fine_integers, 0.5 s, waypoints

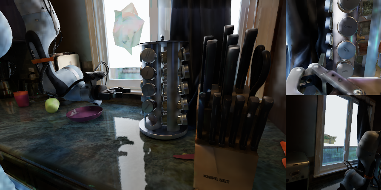R 473 -79 142, 15 -99 2, -99 -15 0, 88. Camera -47 -405 278, 88 42 -24, 42 -91 -4
47307,-7902,14187,13071,-11230,13309,8820

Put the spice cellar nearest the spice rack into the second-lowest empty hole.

47071,-7921,14123,13146,-11208,13323,8817
